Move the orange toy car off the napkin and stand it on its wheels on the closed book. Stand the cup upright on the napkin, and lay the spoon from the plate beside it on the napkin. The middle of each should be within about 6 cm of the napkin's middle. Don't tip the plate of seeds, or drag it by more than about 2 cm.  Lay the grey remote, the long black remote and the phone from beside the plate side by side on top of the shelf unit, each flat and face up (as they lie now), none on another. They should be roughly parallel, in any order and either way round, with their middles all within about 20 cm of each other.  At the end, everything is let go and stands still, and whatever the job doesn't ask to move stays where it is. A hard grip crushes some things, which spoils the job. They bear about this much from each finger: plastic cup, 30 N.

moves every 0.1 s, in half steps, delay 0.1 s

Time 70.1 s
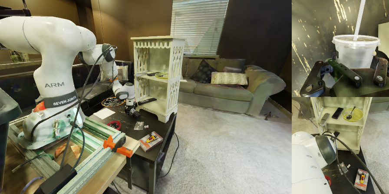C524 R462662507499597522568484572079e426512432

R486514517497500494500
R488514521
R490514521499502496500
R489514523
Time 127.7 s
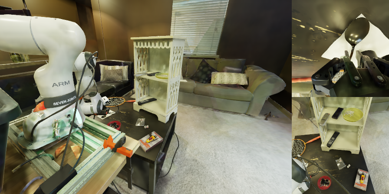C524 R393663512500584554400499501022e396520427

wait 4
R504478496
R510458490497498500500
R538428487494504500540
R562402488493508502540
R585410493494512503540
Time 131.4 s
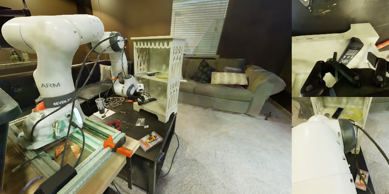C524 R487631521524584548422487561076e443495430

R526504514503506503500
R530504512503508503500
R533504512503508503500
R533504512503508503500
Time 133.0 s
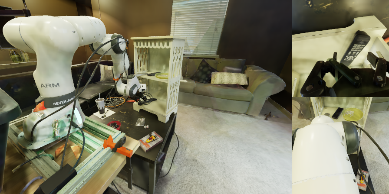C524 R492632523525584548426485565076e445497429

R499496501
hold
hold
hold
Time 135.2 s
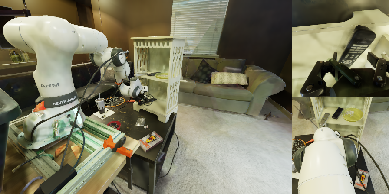C524 R495640534523585548424485564076e444516426

R499524518
R499520516
R497516514
R495510511
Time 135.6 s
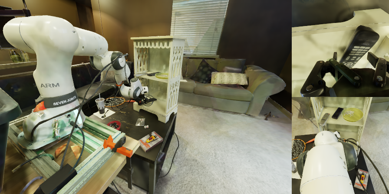C524 R496643535523585548424485564076e444520425

R496508510
R494506509
R496504507
R494504506
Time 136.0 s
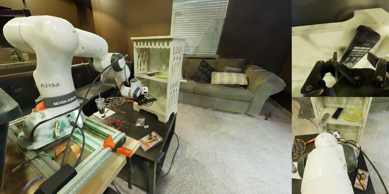C524 R496643536524584548424485564076e444522424

R494504503
R496502501
hold
hold
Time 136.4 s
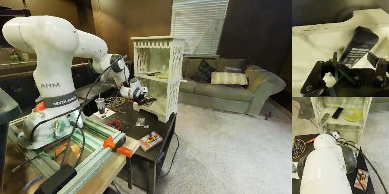C524 R495644536524584548424486563076e443524424

hold
hold
hold
hold
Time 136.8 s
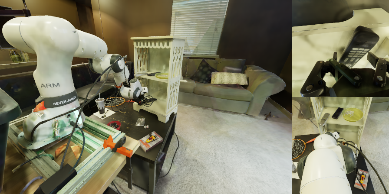C524 R495644536524584548424485564076e443524424

hold
R500500500500500500460
R500500500500500500460
R500500500500500500460
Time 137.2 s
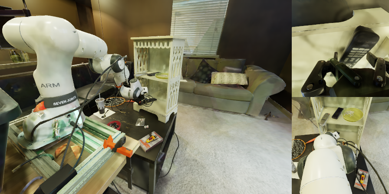C524 R495644536524584548424485564063e443524424

R499500499500498500460
R499502499500498500460
R499502499500498500460
R499502499500498500460
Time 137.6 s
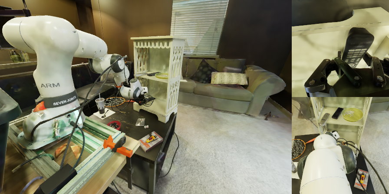C524 R495643537524584548424485564056e443524424

hold
hold
hold
hold
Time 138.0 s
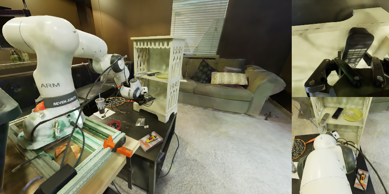C524 R495643537524584548424485563056e443524424

hold
hold
hold
hold
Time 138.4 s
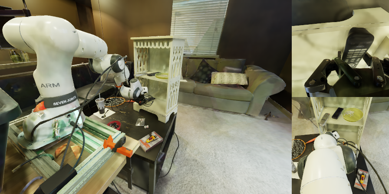C524 R495643537524584549424485563056e443524424

hold
R497480494
R493458490
R480448466497496500490
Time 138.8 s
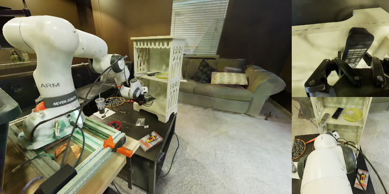C524 R495643536524584549424485563056e443521424

R469438445496492499490
R474440450496492499490
R466444434493490499490
R462450421490488499490
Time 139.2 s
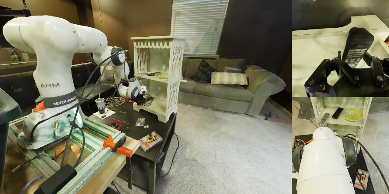C524 R490640531522585549421486560056e444510428

R457454409490488499490
R467456421491490497490
R466454420491490497490
R463452417491488497490
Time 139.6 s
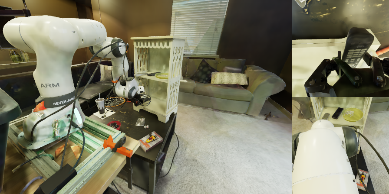C524 R483638520519587546418489555056e445499429

R457452412491486497490
R468454427493488499490
R466452426493488499490
R466450423494488497490
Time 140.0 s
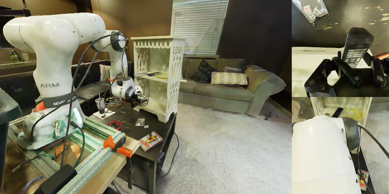C524 R476637510516589543414492550056e445491430

R462450416493486496490
R472454428494488497490
R469454428494488497490
R468452427494488497490
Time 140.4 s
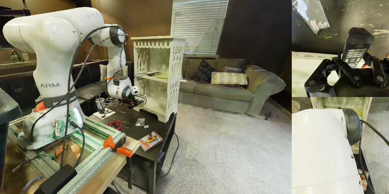C524 R468635500513590541410494543056e445484429

R463450420493486496490
R472454434493490496490
R470448433493488496490
R473440433494488494490
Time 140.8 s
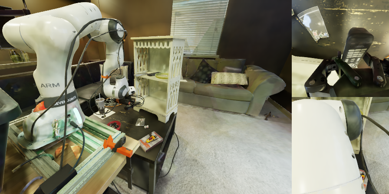C524 R460633490510592537407495536056e443478429

R472434426494486494490
R483438437496490496490
R486406439494492494490
R488374441494492494490
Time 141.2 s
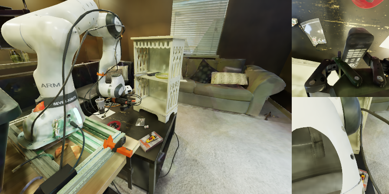C524 R453629481507594535404496529056e441470428

R498336456494496494490
R505358469
R514346477
R519338483496504499490
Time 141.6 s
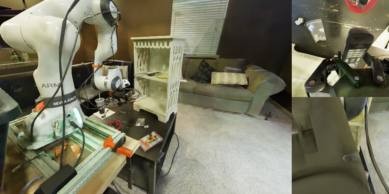C524 R450612478507594534403498526056e437455422

R522324485496504499490
R522358485496506499490
R522350485496506499490
R521344484496508499490
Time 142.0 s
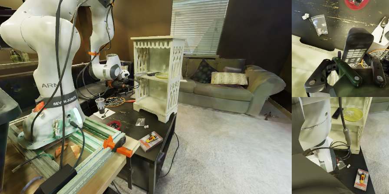C524 R451593478507594533403498525056e434438411

R521328487496508499490
R521360487497508500490
R517352486499508499490
R515348484497508500490
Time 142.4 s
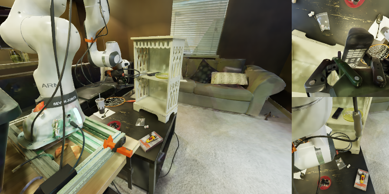C524 R452574479507595531403499526056e430425397

R514332488497508500490
R515316493499508501490
R513356490501508501490
R510354490501508501490
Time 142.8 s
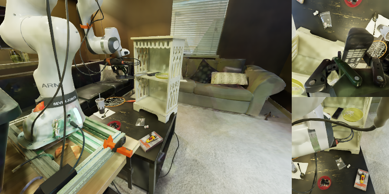C524 R453553480508595529403500526056e426416381

R508354491500508503490
R508338494500508503490
R508320500500510503490
R507358501501510504490
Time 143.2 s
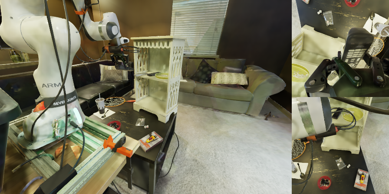C524 R454535479508596528404501527056e422412366

R507358501501510504490
R506356503501510504490
R506340506500510506490
R506324508500510506490
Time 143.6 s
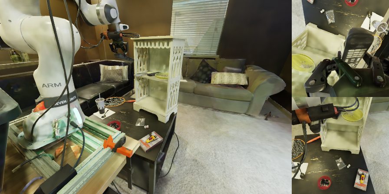C524 R455516479509596527404501527056e419410355

R504316510500510506490
R503314508500510506490
R502316510500510506490e485500478
R507320518502512507490e491500497
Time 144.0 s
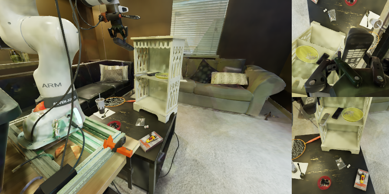C524 R455491480510596526404502527056e417410349

R515324525502514507490
R535360542506516506490
R551396560507518504490
R561428575509520506490
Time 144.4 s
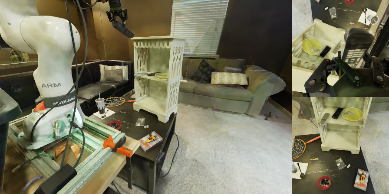C524 R457469483511595528404502530056e417410350

R551458566506520506490
R556476571506522506490
R561484575509522506490
R569486584511524505490
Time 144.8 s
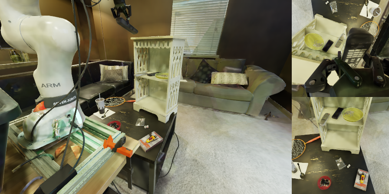C524 R463466492512595529406501534056e419410357

R564484575513522504490
R569486581514522503490
R571486585516524501490
R577484593518524501490
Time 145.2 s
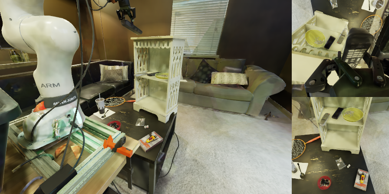C524 R471467501513594532408500539056e422411366

R568484579516522501490
R572486581516522501490
R575484584517522500490
R579484591517524500490
